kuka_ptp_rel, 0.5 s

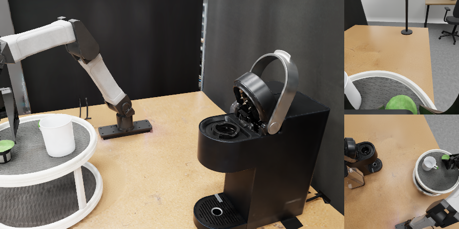R joints -64 118 110 -50 -66 -54, 328 -358 220, 92 20 -35, 20 -98 -3, 60. Camera 1026 -206 603, -83 32 -45, 35 93 1

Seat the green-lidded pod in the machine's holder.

PTP_REL {A1 0.34, A2 0.06, A3 -1.29, A4 1.64, A5 0.04, A6 0.07}
GRIP(60.3)
